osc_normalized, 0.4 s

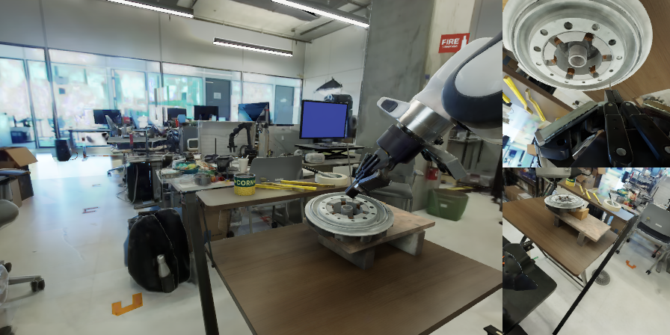R 637 100 197, 47 32 -82, -77 61 -20, 3. Camera 243 530 358, 89 -40 -20, -40 -91 2

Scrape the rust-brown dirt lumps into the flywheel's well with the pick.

[0.000, -0.008, -0.027, -0.006, 0.004, 0.001, 0.99]
